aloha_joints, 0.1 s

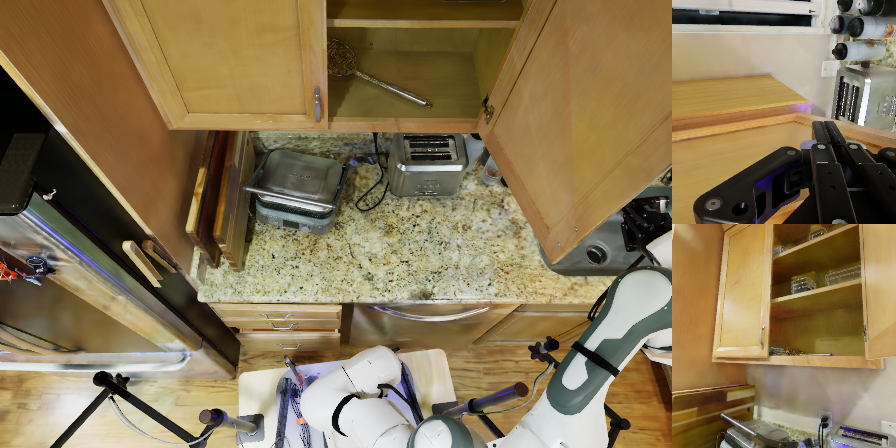R joints 23 -51 -67 -86 0 114 -143, 232 -566 705, 90 -7 -42, -42 4 -91, 0. Camera -130 57 1438, 46 -6 -88, -13 -99 0
[0.406, -0.892, -1.171, -1.505, 0.008, 1.989, -2.499, 0.00]

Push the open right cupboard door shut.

[0.345, -0.903, -1.125, -1.569, 0.013, 2.004, -2.491, 0.00]
